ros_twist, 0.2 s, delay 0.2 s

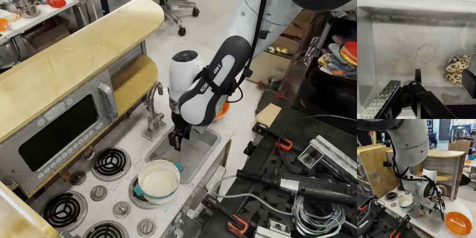R 584 -71 100, -4 7 -100, -12 99 7, 59. Camera 236 403 867, 41 -53 -74, -79 -61 0

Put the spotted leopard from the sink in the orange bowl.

twist: {linear: {x: 0.013, y: 0.033, z: -0.027}, angular: {x: 0.18, y: 0.01, z: -0.25}}
gripper: {position: 0.059}
